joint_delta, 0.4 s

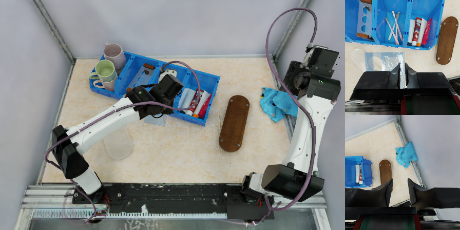R joints -22 77 94 -60 1 0, 309 -431 316, 67 -27 -69, -38 -92 0, 47. L joints -51 96 92 -50 -25 -31, 301 17 220, 66 -16 -74, -22 -98 1, 11. Camera -159 -26 964, 49 2 -87, 0 -100 -3

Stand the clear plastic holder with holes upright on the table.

R500500500500500500499 L421559518483419390489
